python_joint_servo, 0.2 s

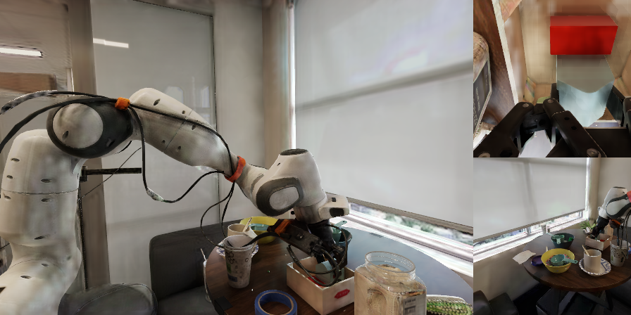R joints -11 9 0 -117 5 145 -13, 654 -117 57, 34 -1 -94, 1 100 0, 51. Camera 169 -554 402, 44 90 -6, 90 -44 -2
arm.servo_j([-0.190, 0.162, 0.001, -2.035, 0.082, 2.534, -0.222])
arm.gripper.move(0.051)

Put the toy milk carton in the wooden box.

arm.servo_j([-0.190, 0.158, 0.001, -2.038, 0.081, 2.532, -0.221])
arm.gripper.move(0.011)
